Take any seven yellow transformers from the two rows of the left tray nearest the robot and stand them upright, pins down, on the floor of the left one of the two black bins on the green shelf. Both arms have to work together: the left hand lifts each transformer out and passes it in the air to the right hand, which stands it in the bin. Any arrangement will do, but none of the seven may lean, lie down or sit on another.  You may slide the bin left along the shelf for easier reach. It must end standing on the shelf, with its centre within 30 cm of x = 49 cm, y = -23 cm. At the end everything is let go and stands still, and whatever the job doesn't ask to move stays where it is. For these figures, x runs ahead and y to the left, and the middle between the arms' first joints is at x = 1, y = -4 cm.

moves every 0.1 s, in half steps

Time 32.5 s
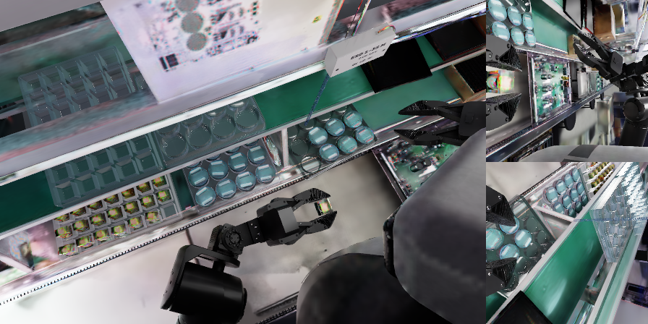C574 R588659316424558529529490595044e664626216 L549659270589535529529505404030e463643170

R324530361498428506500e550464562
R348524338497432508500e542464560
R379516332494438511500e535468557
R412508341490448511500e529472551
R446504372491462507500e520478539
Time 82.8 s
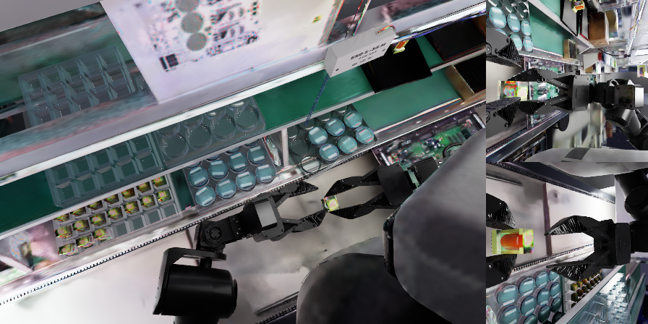C574 R548667270417553481475495597031e679605254 L540657275589531533534502406041e470646168

L336586603487438500500e515492476
L271608601483422500500e520490467
L209624577480408502500e523486464
L310578534489442502500e515490476
L287580496488440504500e516488474
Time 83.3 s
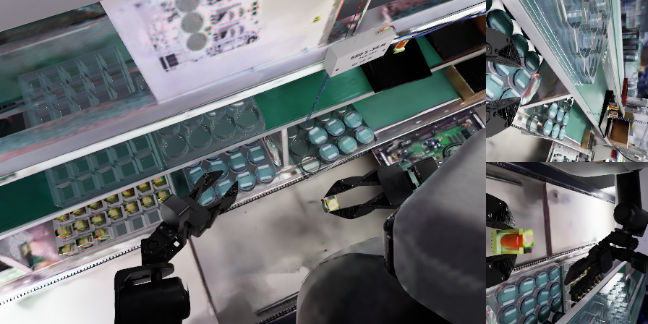C574 R548667270417553481475495597031e679605254 L487679293555537575582494443041e474643161

L201592464488416504500e523484466
L274580456486438504500e516486474
L285564419487440506500e516486474
L236560376488424509500e521482469
L308552396489444507500e514486478
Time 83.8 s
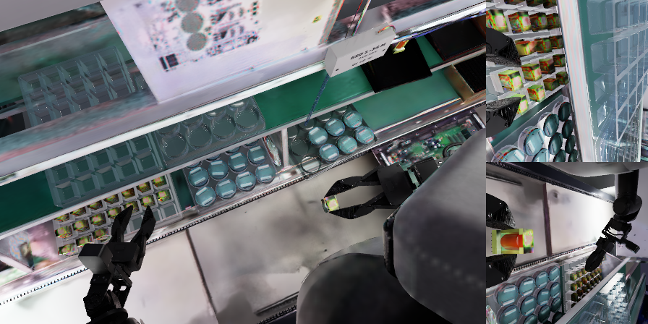C574 R548667270417553481475495597031e679605254 L425697275501547588600495501041e478640155

L349532393492454506500e513488481
L351522383494454506500e513488481
L374524387492460506500e510488484
L450510450497484503500e506496494
L489502490
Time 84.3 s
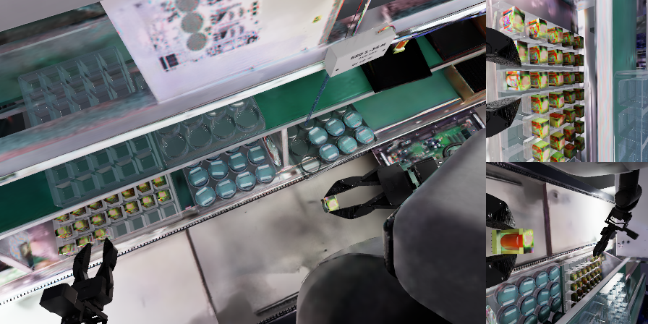C574 R548667270417553481475495597031e679605253 L400701255476550583596500528041e480637151

hold
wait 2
R498502523502508501490e499504496
R499500587508528503490e497520478
R510496669515554505490e491542454
R534486739521578507490e482564438
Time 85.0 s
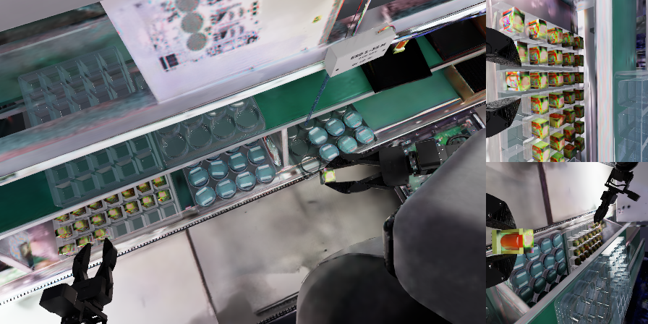C574 R550666294414551508503488599031e677611248 L400701255476550583596500528041e480638152

R569474777521594512490e467584433
R610462781519604519490e449600435
R645462755511604523490e432608442
R663474711504598525490e420606457
R657486662499588525490e412598473
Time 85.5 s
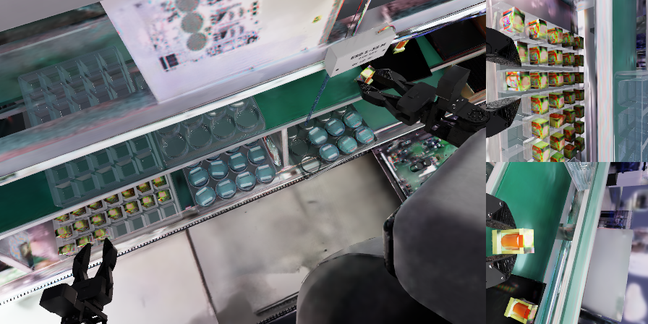C574 R582660355449536578581488558031e664634234 L400701255476550583596500528041e480638152

R633504611496574524490e414582484
R596512570495554520490e430562494
R553510536495530513490e454536498
R520502516498512506490e480516502
R506498506
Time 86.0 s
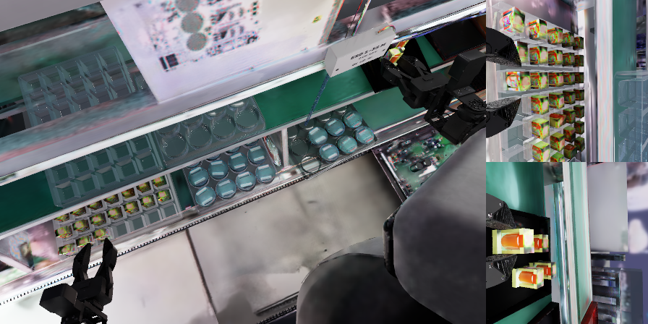C574 R599662368474535590596499528031e651646232 L400701255476550583596500528041e481638152

hold
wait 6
R498502506 L499502504500486500500
R497504509 L497504508500474500500
R494506511 L505506515503484499500
R494506511 L505508517
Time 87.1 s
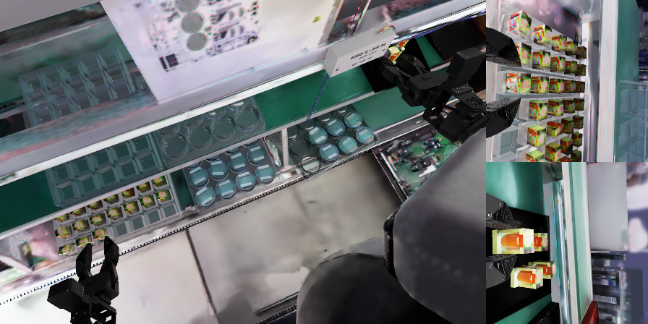C574 R599663370474535590596500528031e650646234 L399702256467550580592500539041e484640153

R495508515 L499512515
R493512519 L497514516
R493516514 L495512520
R493518508 L495512520
R497516503 L497510520500502500494
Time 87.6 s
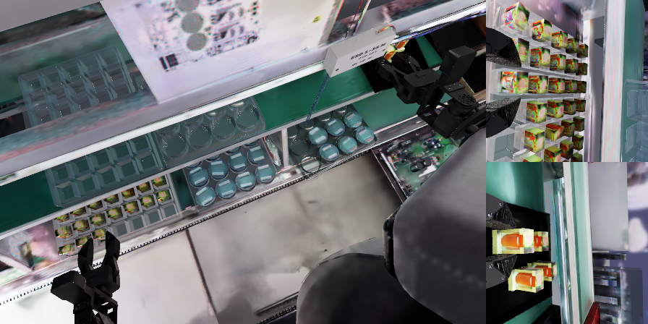C574 R599666373474534590596500528031e649647236 L398705260467550580592500539041e483642156

R498512499 L498508518500502500494
R498506499500500500514 L498504512499500502478
R496504499500500500511 L501502504500500500480
R497504497500500500509 L503500503500500500486
R499504497 L503500503500500500488
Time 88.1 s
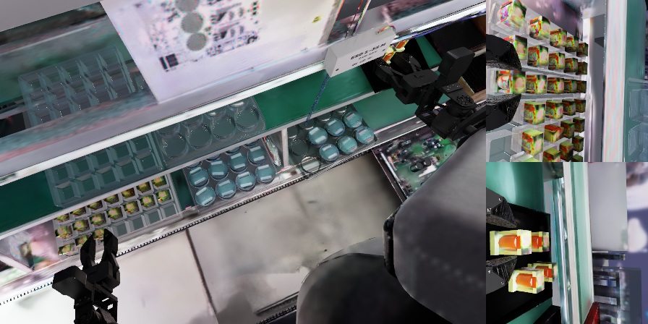C574 R598667374474534591596500528040e649648236 L398706261466550580592500539031e482643157

R499506497 L503500503500502500488
R499504497 L501500503500502500488
R501504498
R501502496 L502488501
R503498492 L502476501
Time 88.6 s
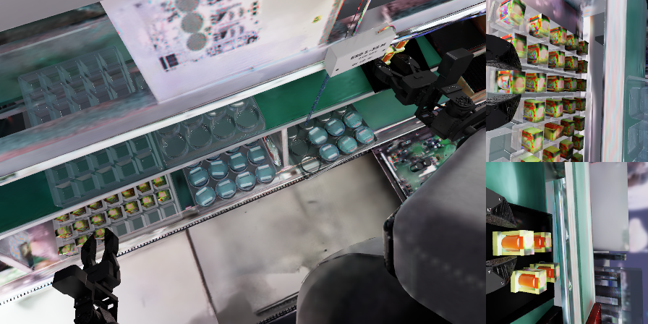C574 R598668373474534590596500528040e649647236 L399705262467551580592500538031e482643157

R503496492 L498466499
R502494494 L494472498
R504494489 L496474499
R505490485 L496472499
R506490483 L496470501
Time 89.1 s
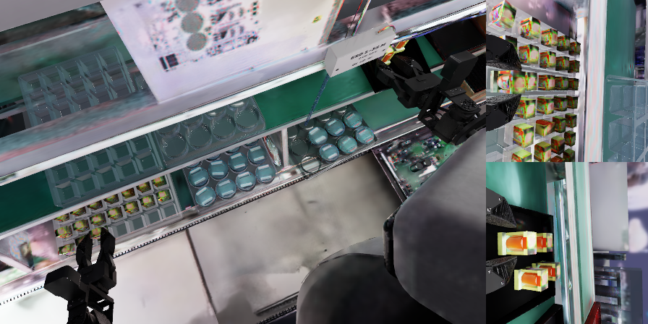C574 R599667371474534590596499528040e650647233 L399700262468551580592499538031e481641155

R505490485 L496472501
R505492487 L496474499
R504492489 L496476499
R504494489 L496480499
R503496492 L496486499
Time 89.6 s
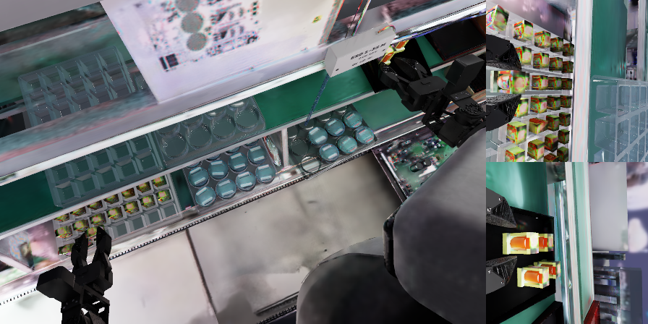C574 R600665367474534590596499528040e650645230 L399695262467551580592500538031e481640154

R504488489 L496482499
R505478485 L498474499
R508474484 L497468501
R507474481 L496468501
R505480485 L496476499
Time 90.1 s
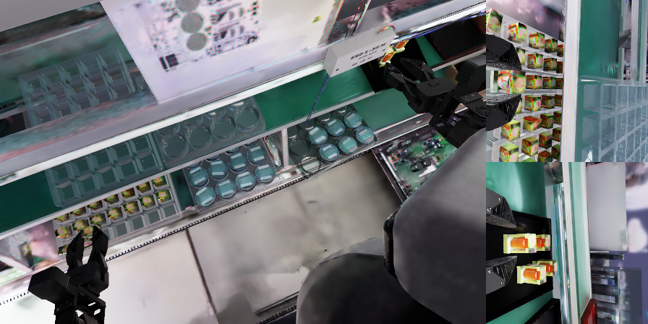C574 R601661364474534590596500528040e651644227 L399690262467551580592499538031e481639153

R503490492 L496486499
R503496499 L496496499
L496498499
L498498499
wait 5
L513500511502504501490e501502503
L557502544503518499490e501506504
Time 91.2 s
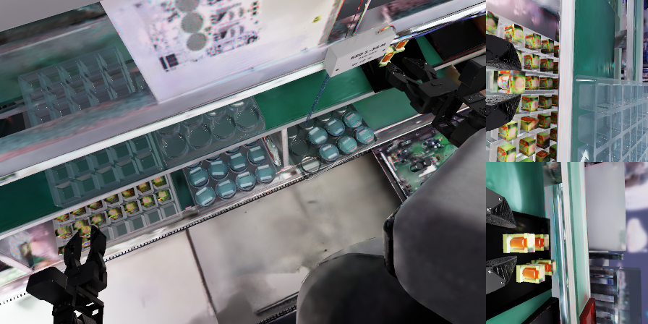C574 R601659363474534590596500528040e652643226 L400688263469550581593500536031e481639153

L621504583504538495490e500510511
L687498613509556493490e498514516
L739488621511572493490e500518519
L784480609512582491490e500520523
L812464583516588491490e499520525
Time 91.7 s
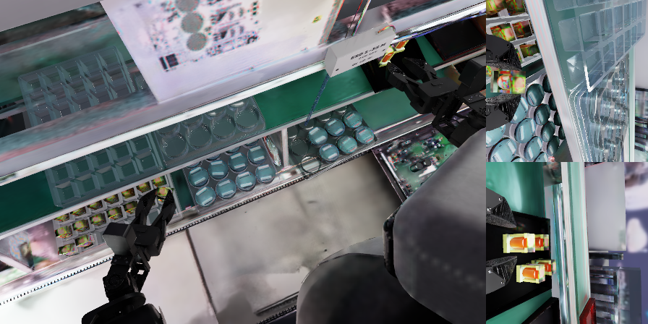C574 R601659363474534590596500528040e652643226 L454686288521544587598495479031e481642157

L826450544516592491490e500520523
L819442499515592493490e502518524
L796430461519590494490e503518522
L760430431517584495490e503516520
L712436416516574497490e502514518
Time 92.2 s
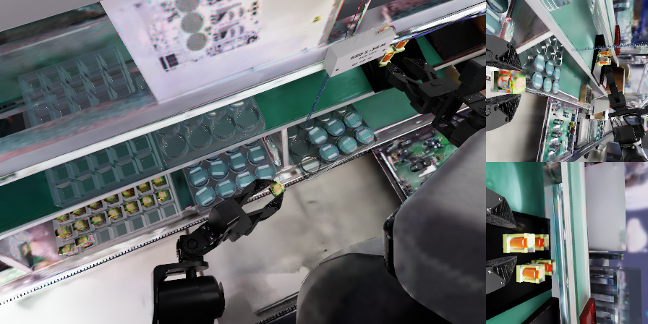C574 R601659363474534590596500528040e652643226 L526672281580532551554499416031e481646162

L664444416514560496490e501510515
L615458428511544500490e500506511
L567474454506528500490e502504507
L528486480503512499490e501504504
L508496496
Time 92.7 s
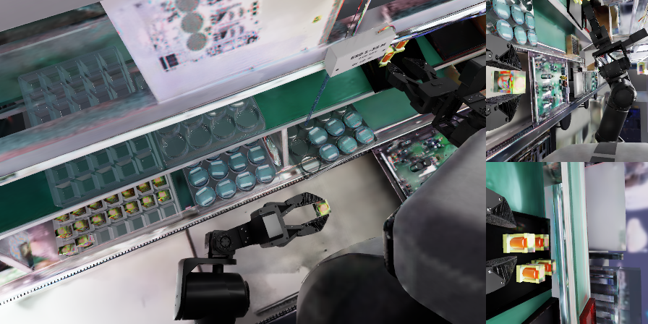C574 R601659363474534590596500528040e652643226 L546665269591530529529505404031e481648164

L503498499
L503498499
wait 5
R491498497501494498500e508496503
R465492485502480494500e524482504
R429486466507462487500e545462510
R395488437509444482500e565444515
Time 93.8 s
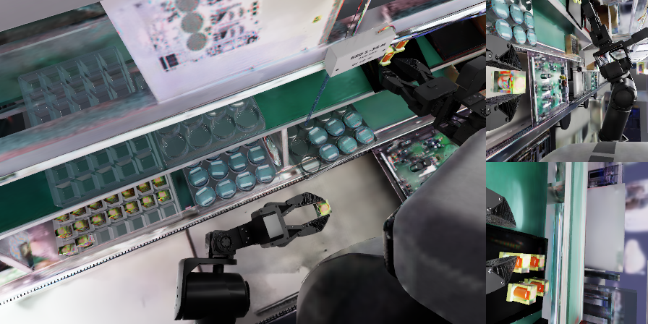C574 R591657358459533585589493546040e658638228 L547665269591529529529505404031e481648164

R363506396504426478500e574428524
R350522353500412477500e575416535
R355534310495406477500e569410546
R375548273489402477500e559410555
R406548252484402479500e548416562
